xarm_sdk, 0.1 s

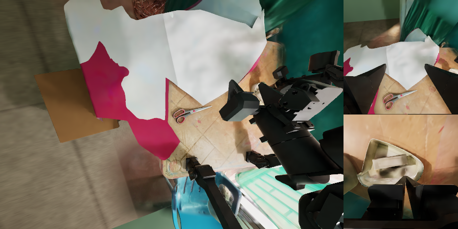R 412 -226 65, 0 -1 -100, 81 59 0, 0. L 354 195 299, 79 -2 -61, -1 -100 2, 86. Camera 298 445 515, -7 -25 -97, 2 -97 25
right.set_servo_cartesian([412.1, -226.2, 64.5, -179.8, 0.5, 126.1])
right.set_gripper_position(0)
left.set_servo_cartesian([353.8, 194.7, 299.0, 178.1, -52.3, 1.2])
left.set_gripper_position(850)

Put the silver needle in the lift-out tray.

right.set_servo_cartesian([412.0, -227.8, 64.3, -179.6, 0.5, 126.4])
left.set_servo_cartesian([353.8, 194.8, 299.0, 178.1, -52.4, 1.2])
